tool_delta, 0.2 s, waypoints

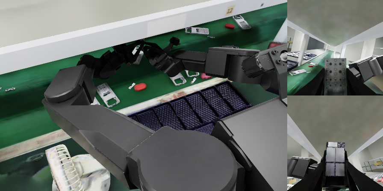R 4 495 654, -65 -75 -11, -35 17 92, 37. L -14 472 652, 81 -42 42, 36 -21 -91, 37. Camera 747, 0 77 64, 100 0 0

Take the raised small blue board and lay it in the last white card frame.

R500500500500500499497 L500500500500500499496
